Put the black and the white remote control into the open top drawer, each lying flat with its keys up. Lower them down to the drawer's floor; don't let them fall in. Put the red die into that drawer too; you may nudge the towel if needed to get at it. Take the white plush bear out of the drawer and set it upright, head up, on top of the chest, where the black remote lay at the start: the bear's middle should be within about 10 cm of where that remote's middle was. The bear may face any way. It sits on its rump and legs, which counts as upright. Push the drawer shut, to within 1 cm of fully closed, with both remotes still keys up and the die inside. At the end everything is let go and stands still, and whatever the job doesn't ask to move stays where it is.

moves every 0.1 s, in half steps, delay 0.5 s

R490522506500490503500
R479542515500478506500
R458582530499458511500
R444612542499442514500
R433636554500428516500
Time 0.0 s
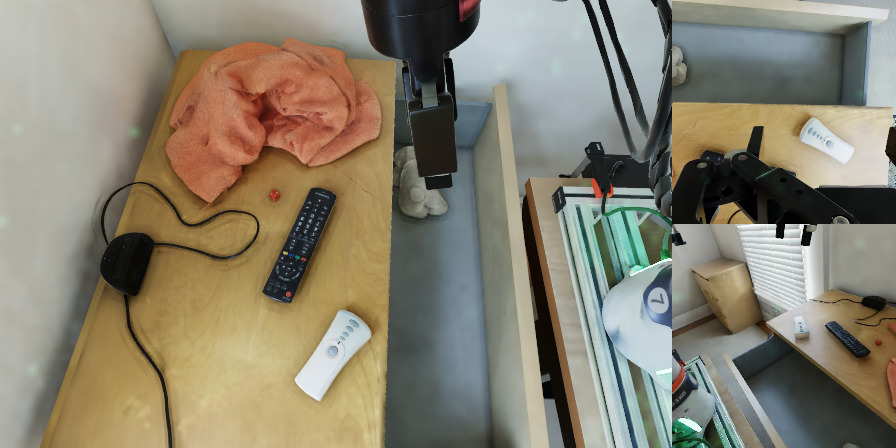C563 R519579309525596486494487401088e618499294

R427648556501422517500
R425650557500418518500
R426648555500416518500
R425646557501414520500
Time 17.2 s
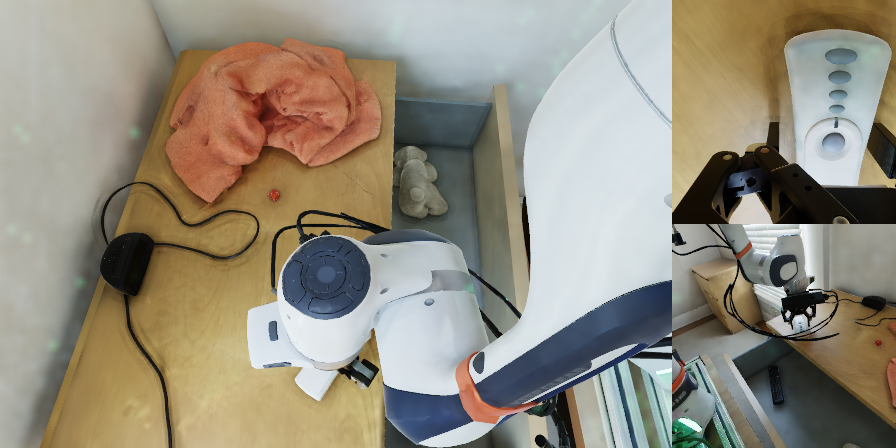C563 R494666279500600500580500440056e569514288

R503496500
R503496500
R503496500
R503496500
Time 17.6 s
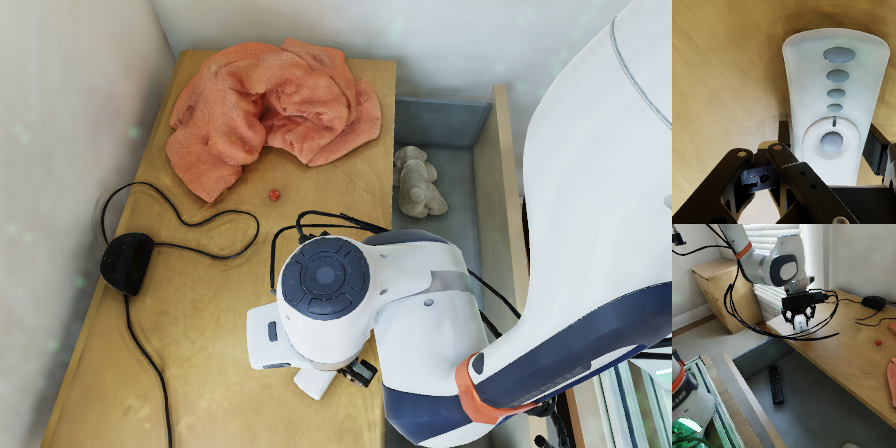C563 R494666279500600500580500440054e569514288

R503496500
R503496500
R503496500
R503496500
R503498500
R506498500
R506500500
R506500500
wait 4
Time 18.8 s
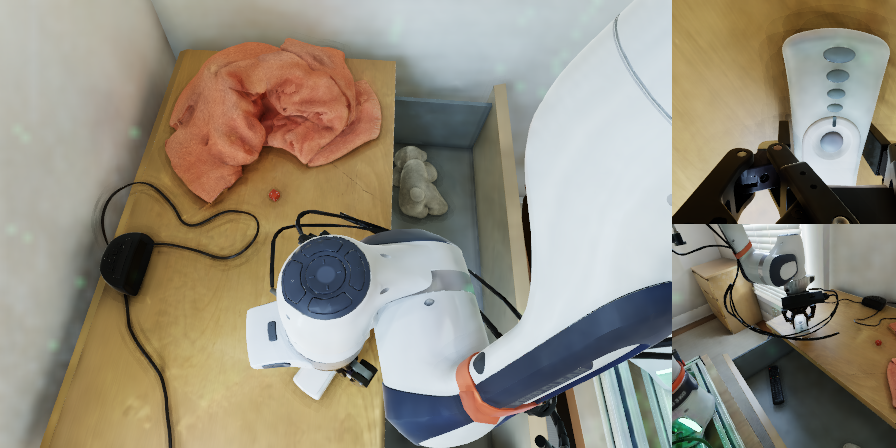C563 R494666279500600500580500440054e569514288

hold
R500474500
R500450500
R517408517499508498490
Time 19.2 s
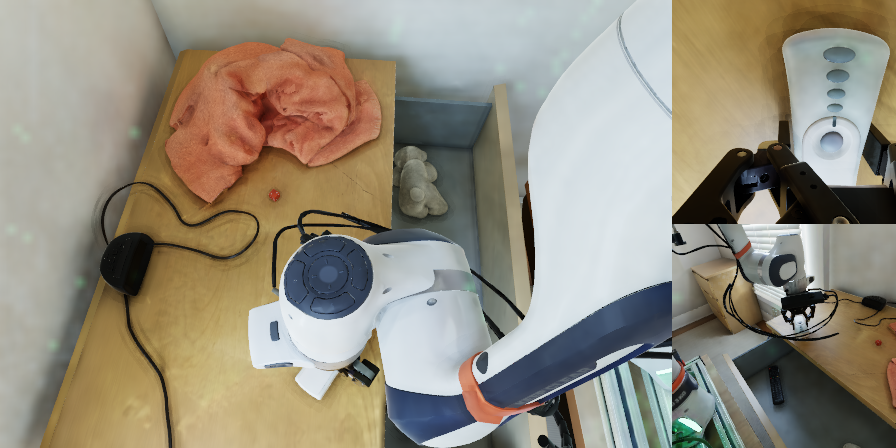C563 R494666279500600500580500440054e571513288

R536374530500518497490
R575388565499538498490
R608412595497556500490
R636456616496568498490
R650488622496574498490
R648504621496578498490
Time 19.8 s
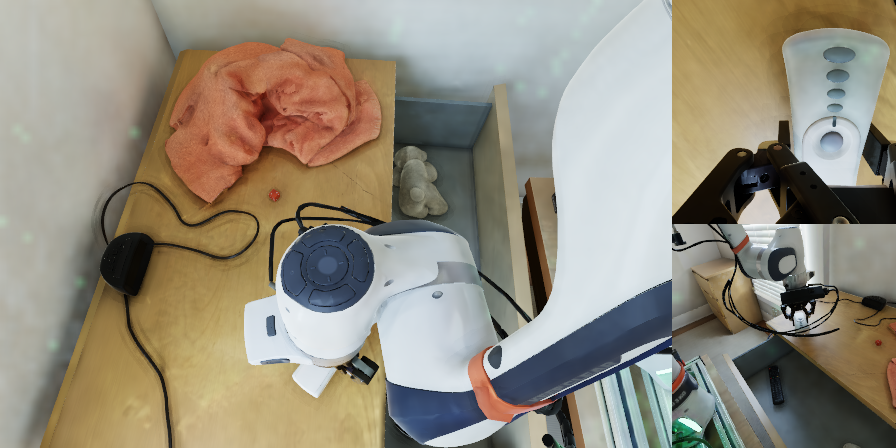C563 R495657281499600501578501438054e577509289

R640508617497578503490
R630520618498576504490
R623530619500574506490
R607562612501564504490
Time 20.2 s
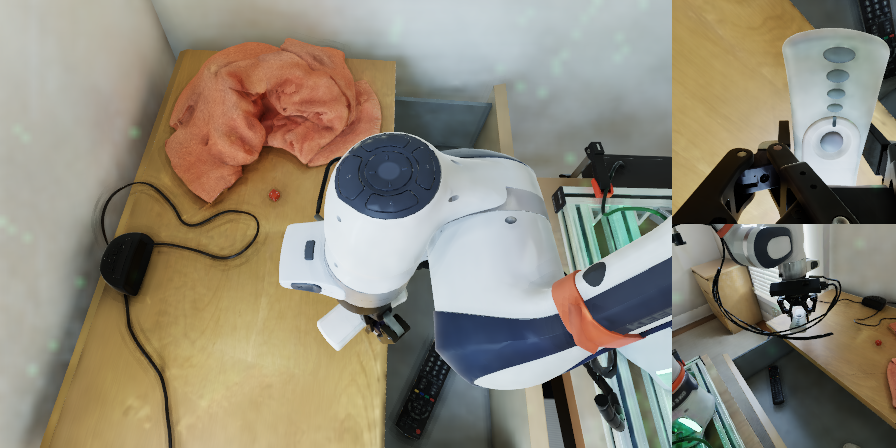C563 R510648297501600501556501417054e594502292

R593590605503556503490
R565628584504540502490
R541662570503528500490
R521688556503512497490
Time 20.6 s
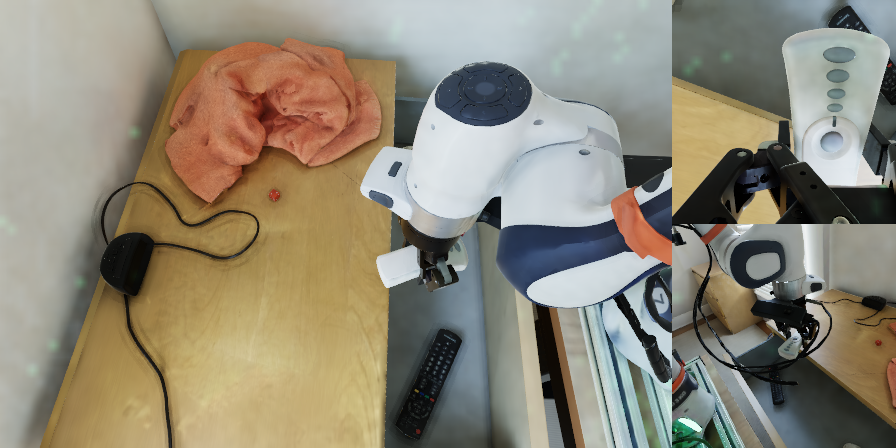C563 R534652317502600499515499401054e603500296

R506708545502504493490
R494714531
R485712523
R482698515
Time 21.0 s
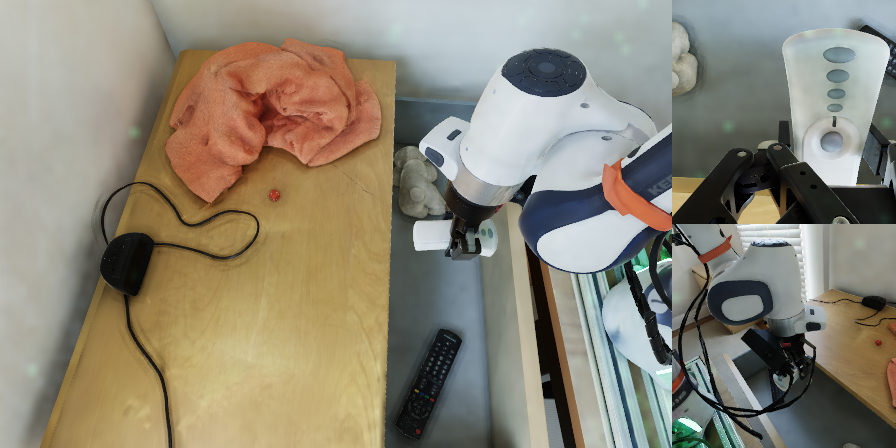C563 R545666328498600500492500400054e592505304

R482682510
R481660505
R483642504498496504490
R483618504498496504490
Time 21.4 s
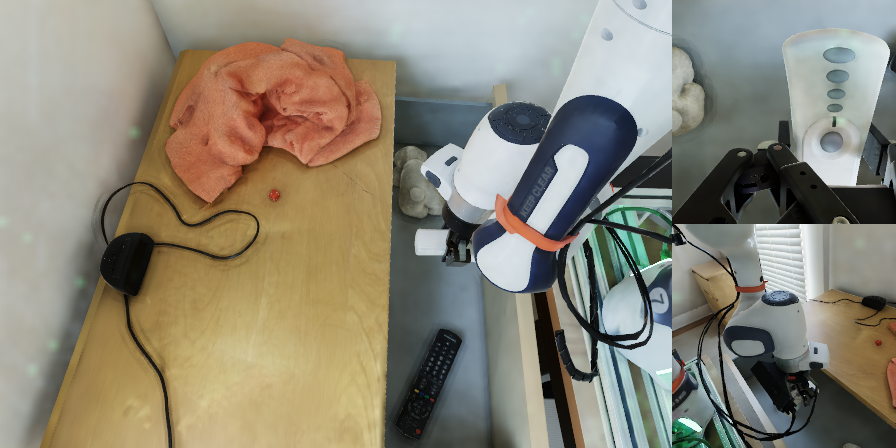C563 R548687332501600501490501400054e570519316

R485602504498496504490
R488580505498496504490
R488566505
R491548505
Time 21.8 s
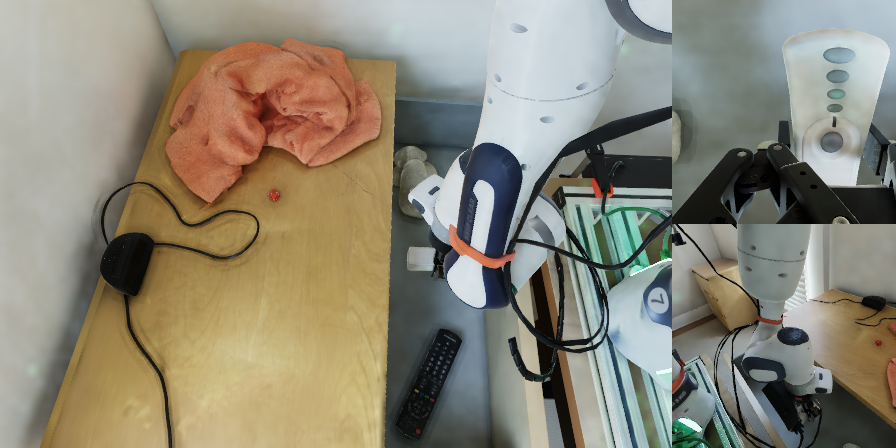C563 R547710333502600501490501401054e555542329

R494534505
R494526505
R497522505
R497520505
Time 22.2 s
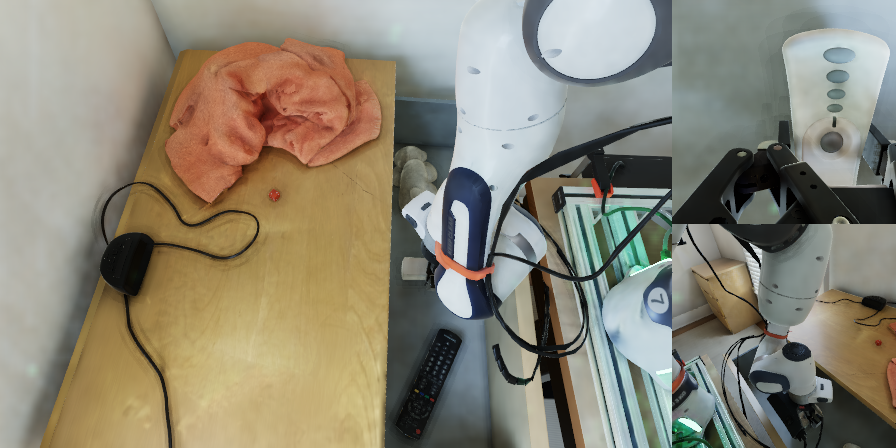C563 R546719333502600501490501400054e552551332

R498520504
R500518503
R497514500
R496508495
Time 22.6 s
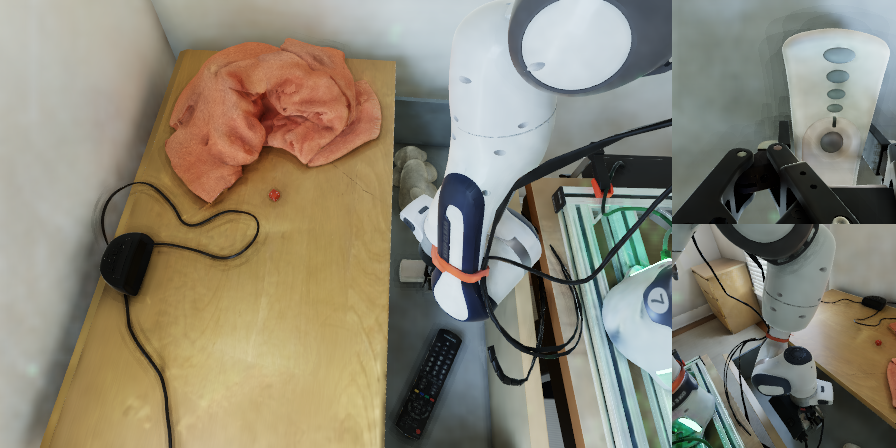C563 R546721333502600501490501400054e551555333

R495502494
R495500494
R496500495
hold
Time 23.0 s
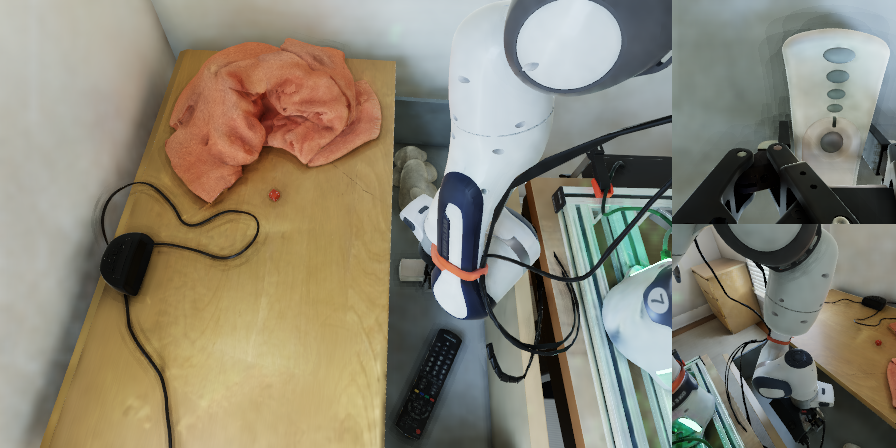C563 R546723334501600501492501400054e551556335

hold
hold
hold
R502500499500502500521
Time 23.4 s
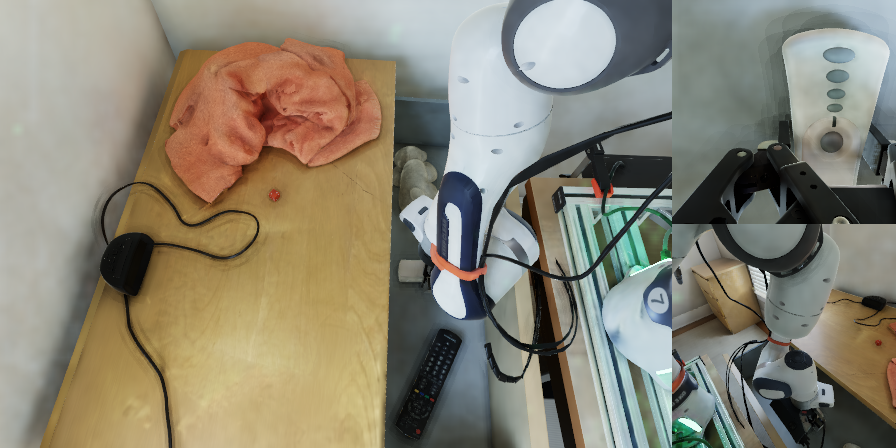C563 R545723334500600500492500400054e552557336

R502500499500502500521
R502498499500502500521
R503498500500502500515
R501470502500502500506
R500444503
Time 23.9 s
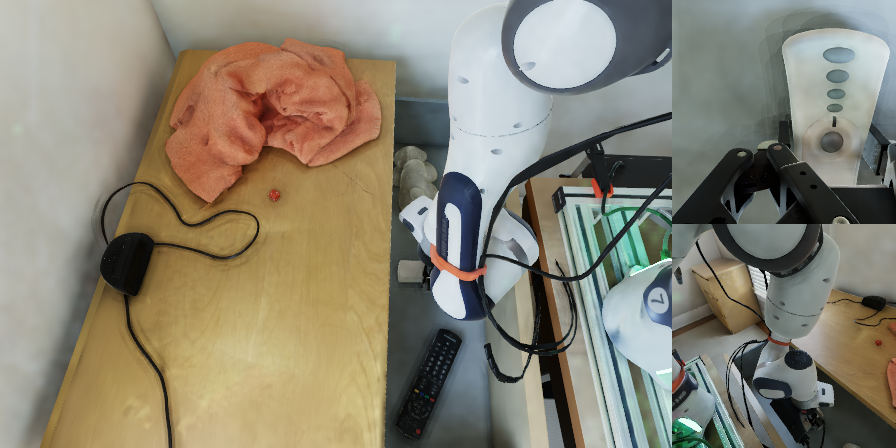C563 R545723334500600500492500400057e552557336

R500394506500500500500
R502350506499498498500
R508310506497494497490
R512286508497492497490
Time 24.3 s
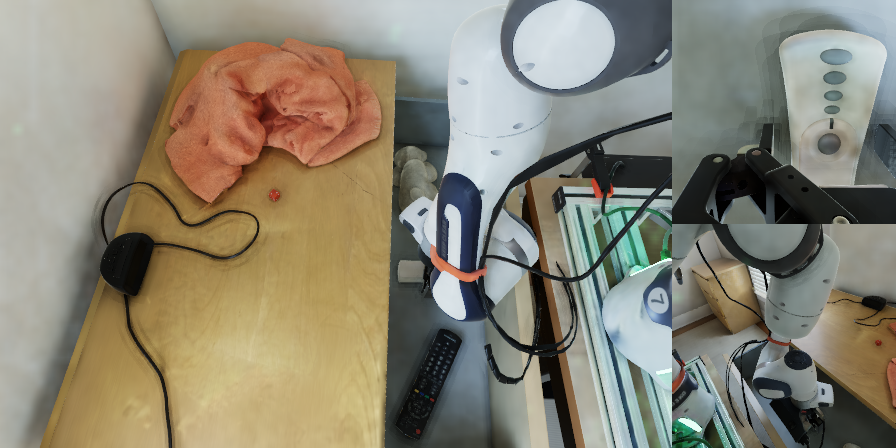C563 R545723333500600500492500400075e552556335

R516274510499488496485
R522272510499484496493
R512276508499480496487
R500282503499476496493
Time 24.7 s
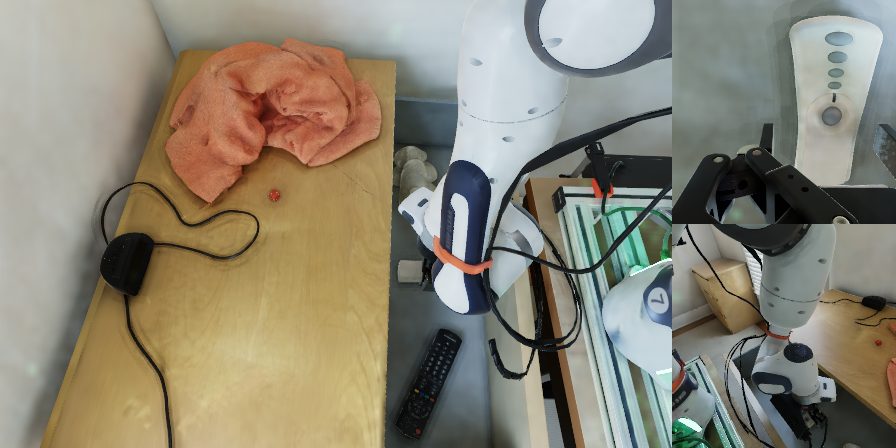C563 R542708336498600501494501400069e558541330

R460304499497464497489
R429328497496458498495
R391378498496450498494
R365420507497442497500
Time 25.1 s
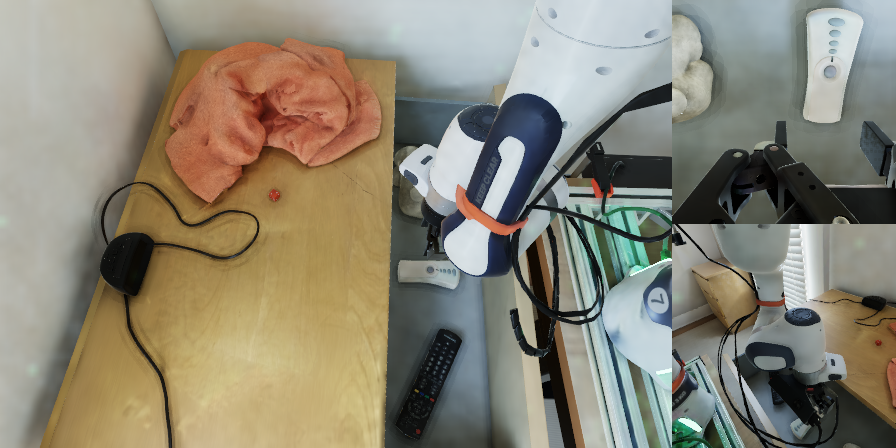C563 R541680342499600501501501400054e575516316

R344464513497436497500
R334498517498434494500
R324520517496432493500
R318532517496434493500
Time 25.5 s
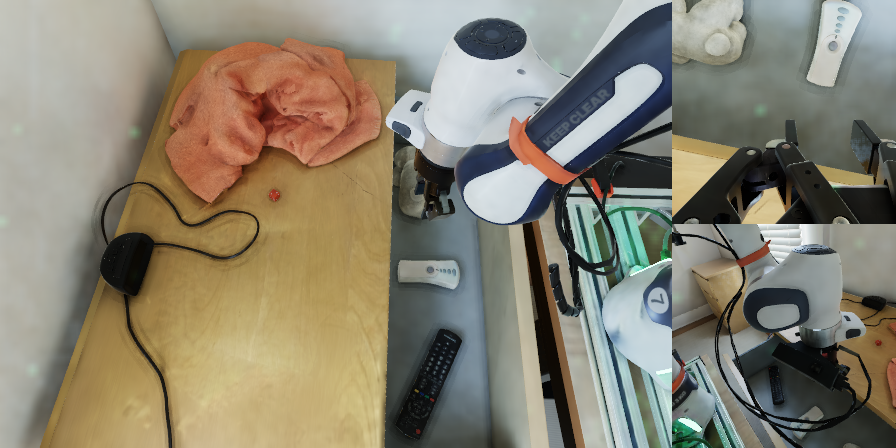C563 R530658343498600501520502402045e589505305

R321532517496438493500
R327530518496440493500
R351524515496448493500
R372518516498456494500
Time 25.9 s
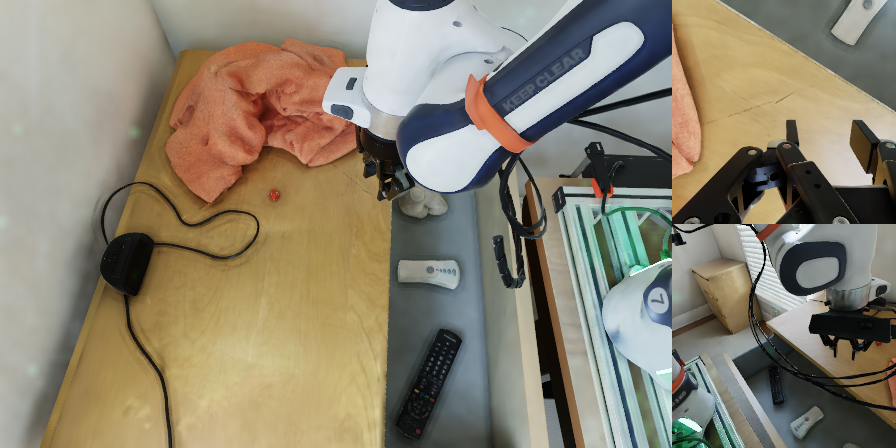C563 R507651346497600502551503414044e584507305

R405512514498466494500
R429506512498474494500
R460502508498484494500
R478498505499490496500
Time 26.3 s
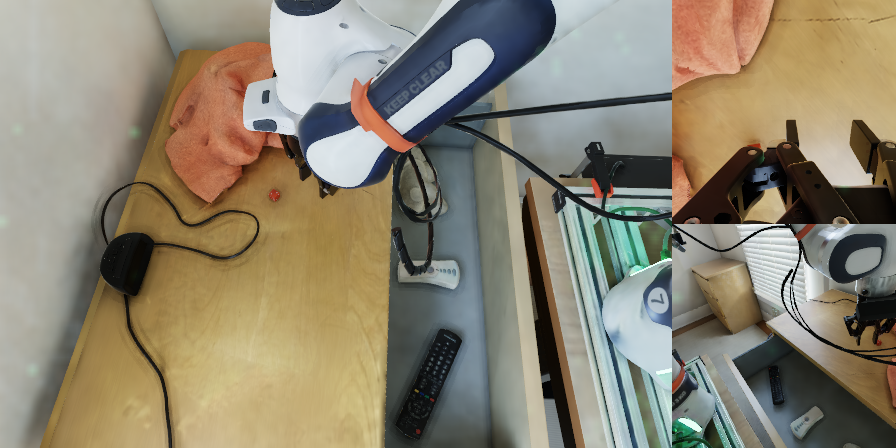C563 R482655348498600501574502433044e569516309

R493496501499494496500
R497494497499496496500
R500492494499496496500
R500492494499496496500
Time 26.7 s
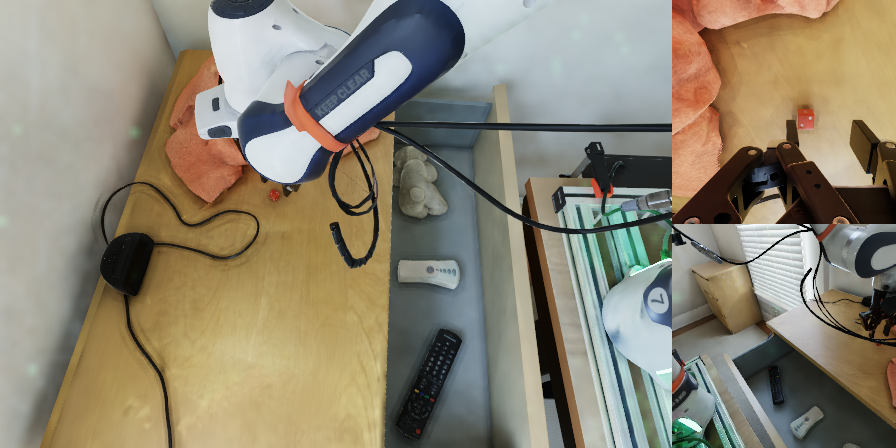C563 R470657350498600501583502444044e561523312

R500494497
R502496499
hold
hold
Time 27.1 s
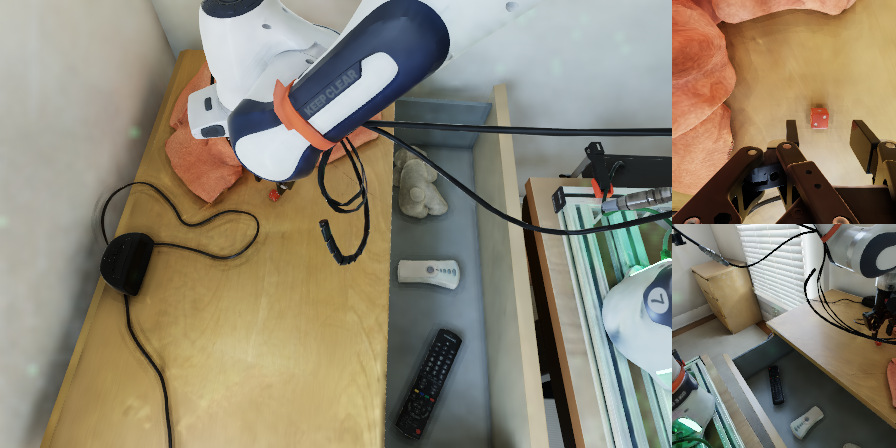C563 R469657351499600501583501445044e560525312

hold
hold
hold
R500516500
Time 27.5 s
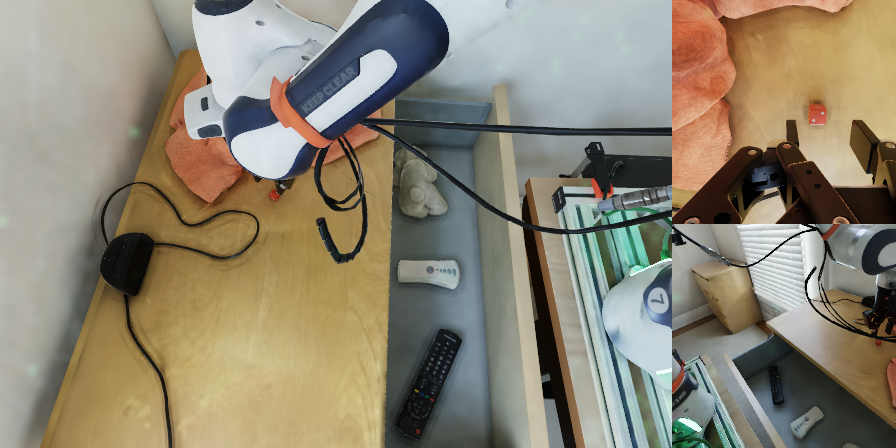C563 R469657350500600500584500446044e560525312

R500534500500498500500
R500548500500498500494
R496558501501498502494
R490550503501498504493
R488538505
R487522506
R487510506
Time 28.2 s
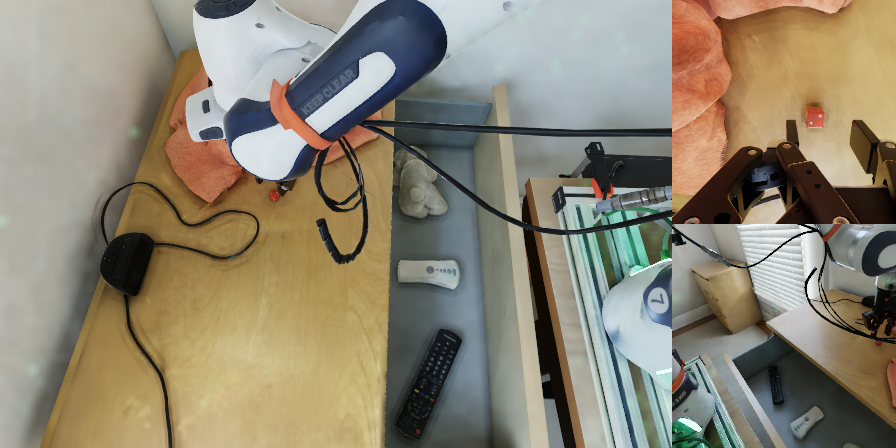C563 R470659350502600500585498447043e559526313

R487504506
R487502506
R488504505502500506495
R491504502501500504495
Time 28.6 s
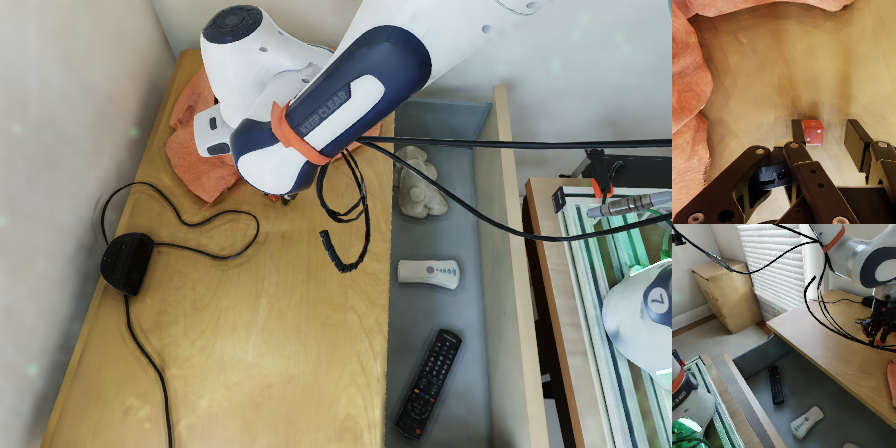C563 R471666349503600499585497447036e557529314

R496504501501500502494
R497504500
R500502500500500500469
R500500500500500500470
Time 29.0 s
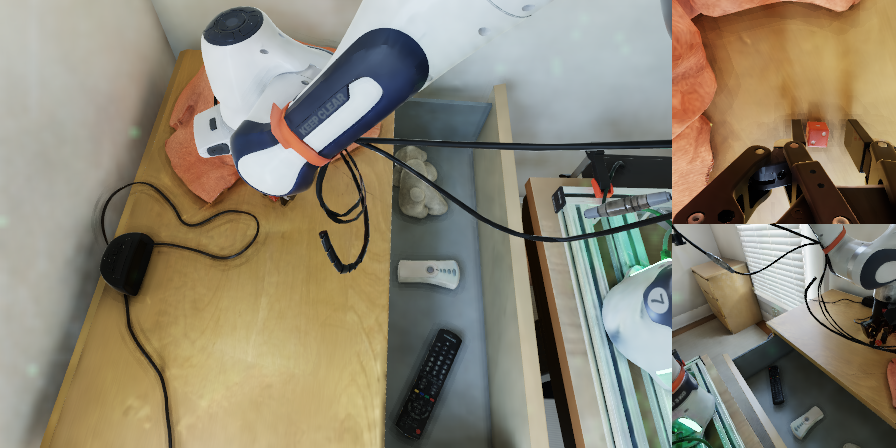C563 R470666350501600500585499447036e557530314

R500500500500500500473
R500500500500500500483
R500500500500500500486
R500500500500500500486
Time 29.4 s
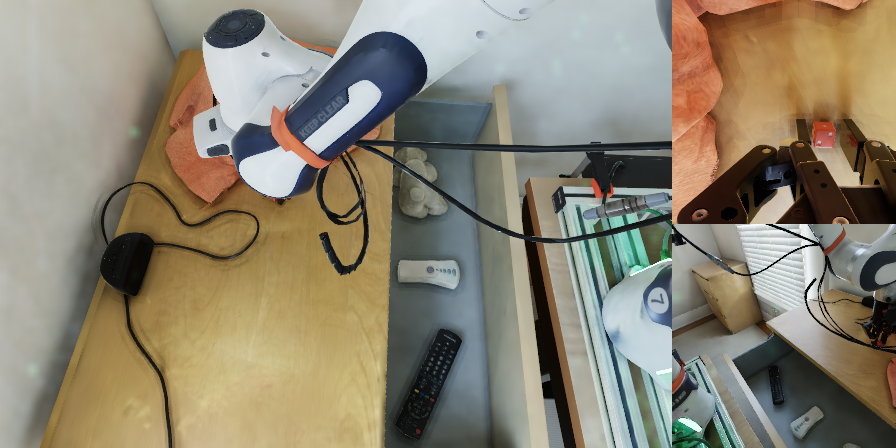C563 R469666350500600500585500448028e556530314

R500500500500500500486
hold
R500474500
R500450500
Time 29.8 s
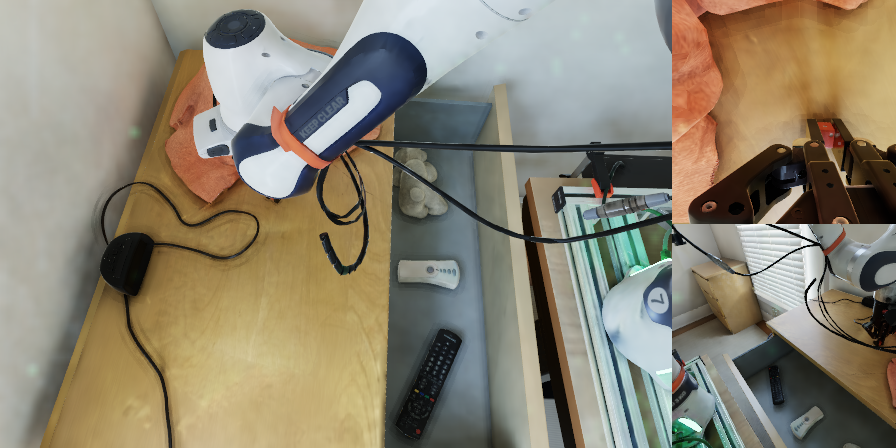C563 R469666350500600500585500448014e557529314

R503400500
R509358498
R530324496499510496490
R549308496499520496490
R588342496498546494490
R621382495498566494490
R643438490498582494490
R649474485496588495490
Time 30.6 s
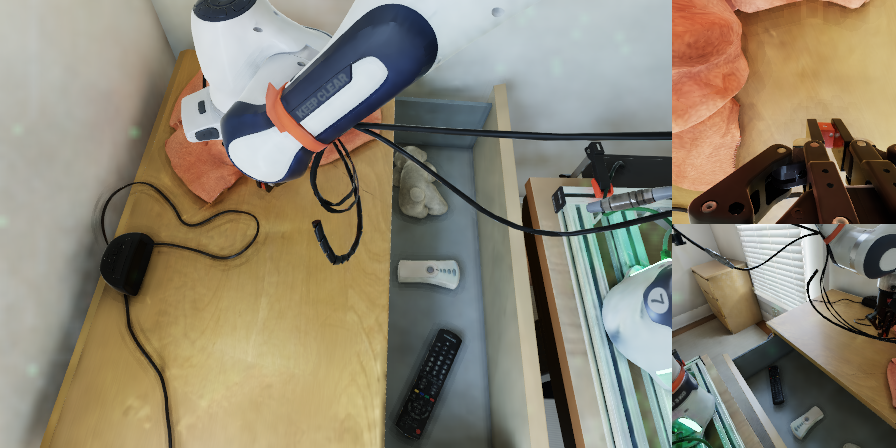C563 R466649351498600501585502447014e563523312

R645494480496590495490
R634500479497592500490
R624500480498592501490
R620498481498592501490
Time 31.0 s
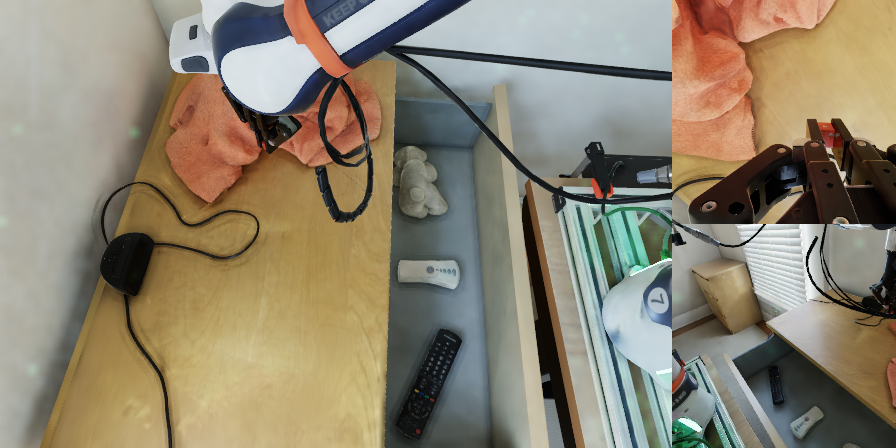C563 R477631354499600501565502424014e574513308

R617496480500592503490
R615494482500592503490
R615494482501592502490
R616496483501590502490
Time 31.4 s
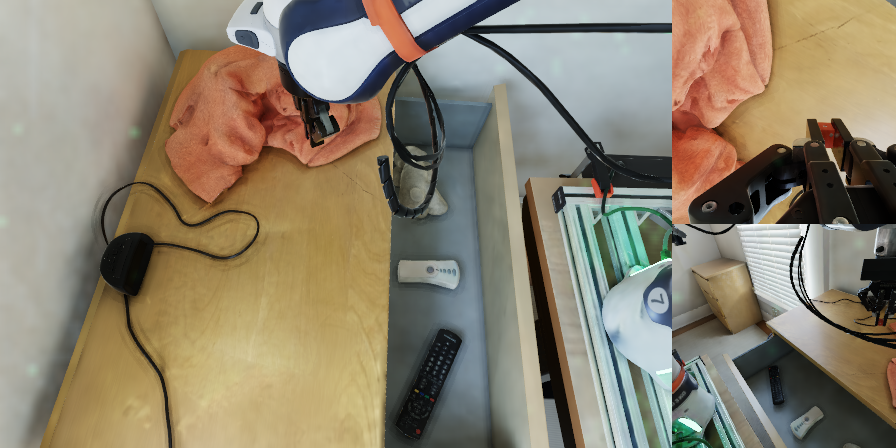C563 R494633355501600500526500403014e584507306

R616496486501590502490
R617498488501590502490
R620504488501592502490
R620508488501592502490
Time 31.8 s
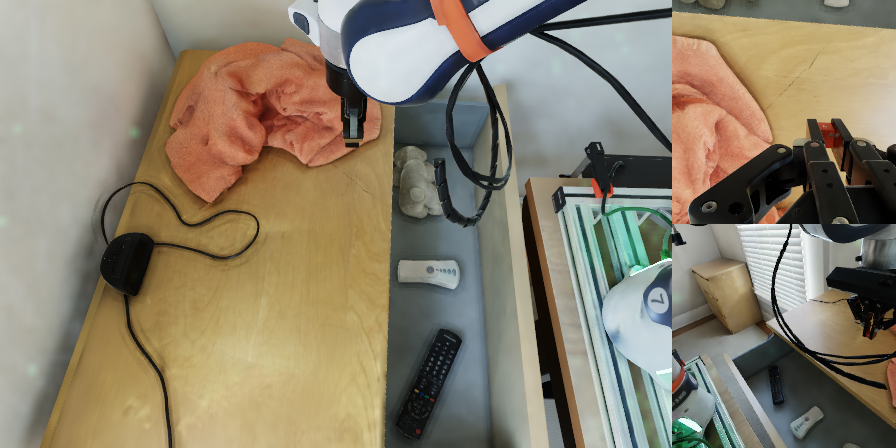C563 R508633355501600500481500402014e593503303

R620522488501592502490
R620534488501592502490
R616566489501590502490
R610594488501588502490
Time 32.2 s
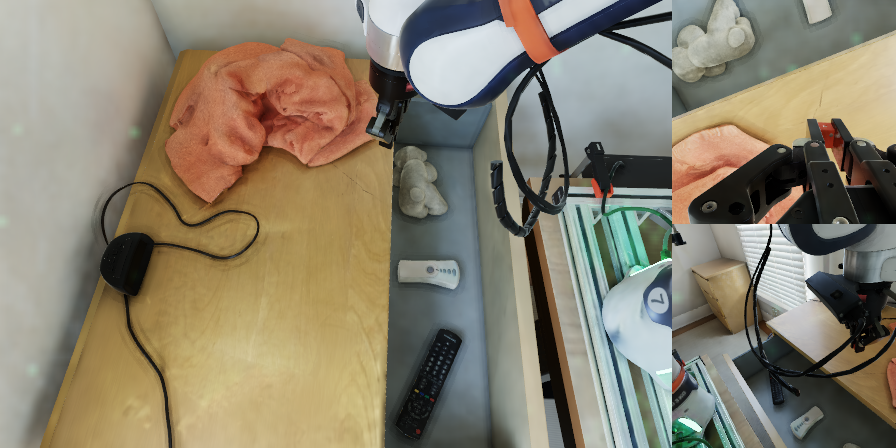C563 R521634356501600500445500417014e601501302

R586630488501576502490
R562658487500566500490
R538680489499556498490
R522694495497550497490
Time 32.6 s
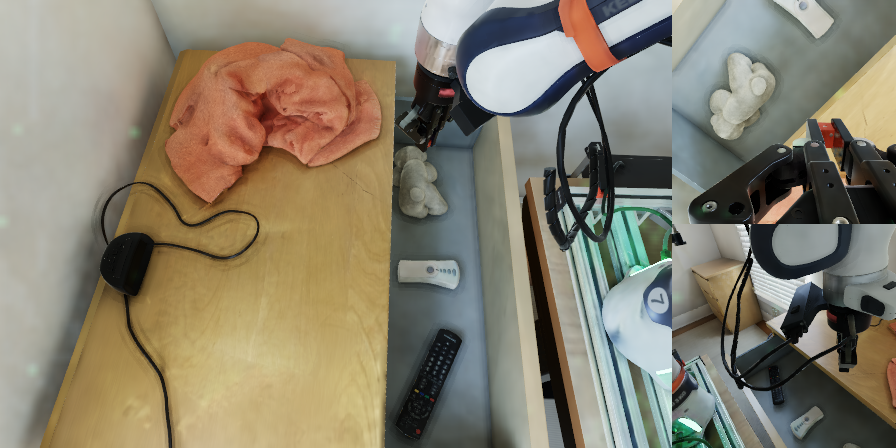C563 R536639357501600500414501449014e606500301

R513702497498542494490
R510704502496536495490
R506696508496530495490
R505688509496526498490
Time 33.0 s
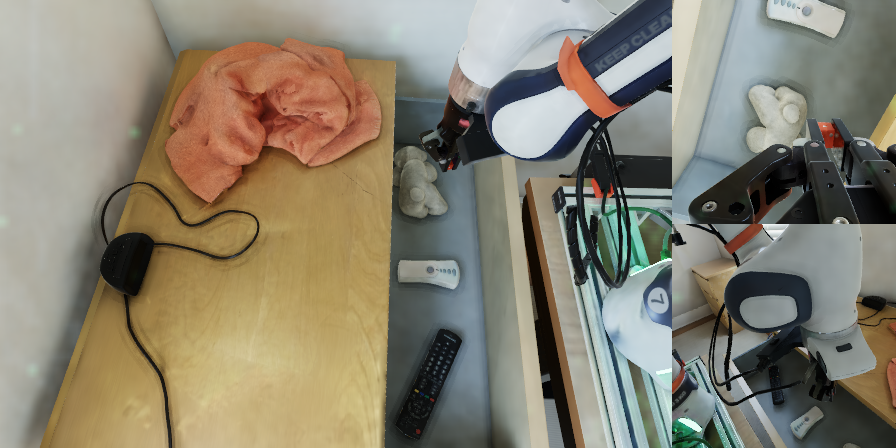C563 R546658356498600501402498481014e596504307

R502670509496520498490
R502654506497514500490
R501632504499510498490
R500616503500508500490
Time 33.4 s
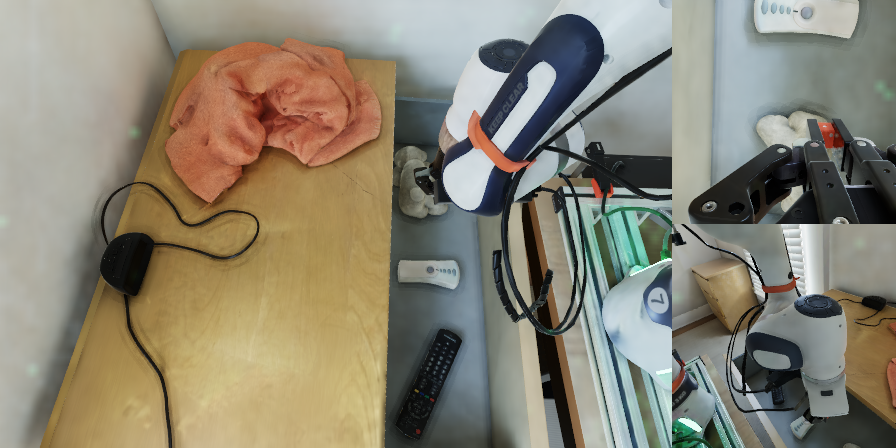C563 R547688355499600501400499501014e574522325

R500596503
R500580503
R503560503
R503544503
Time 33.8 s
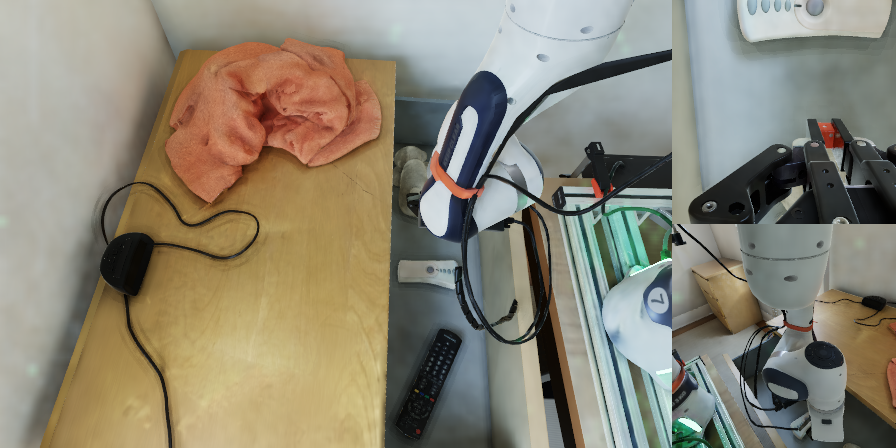C563 R547710356500600500400500506014e564541339

R504526502
R504512502
R507504502
R507504502
